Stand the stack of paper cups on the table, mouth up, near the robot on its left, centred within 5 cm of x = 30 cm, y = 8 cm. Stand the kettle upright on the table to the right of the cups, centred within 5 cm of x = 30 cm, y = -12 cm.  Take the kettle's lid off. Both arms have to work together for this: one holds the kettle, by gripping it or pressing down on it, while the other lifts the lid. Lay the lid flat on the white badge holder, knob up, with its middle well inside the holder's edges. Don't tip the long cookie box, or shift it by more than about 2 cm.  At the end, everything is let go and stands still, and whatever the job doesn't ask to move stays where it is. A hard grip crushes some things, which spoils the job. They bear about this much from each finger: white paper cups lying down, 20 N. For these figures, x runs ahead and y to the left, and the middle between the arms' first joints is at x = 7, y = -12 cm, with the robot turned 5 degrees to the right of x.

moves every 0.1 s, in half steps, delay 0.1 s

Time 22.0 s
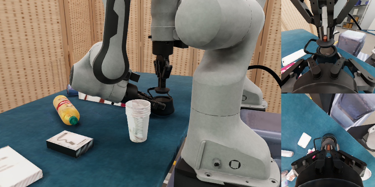C517 R522551443500600501528501404012e611416465 L520569441584541536539499408073e508431401

R504484498
R502484499
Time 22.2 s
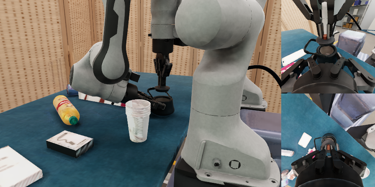C517 R522550443500600501528501404012e612416465 L520569441584541536539499408073e508431401

R502482499
R503482497
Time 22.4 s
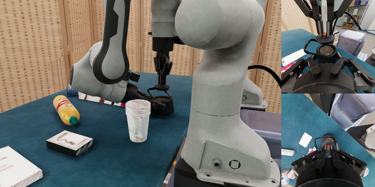C517 R522548443500600501528501404012e614417465 L520569441584541536539499408073e508431401

R503488497
R503494497
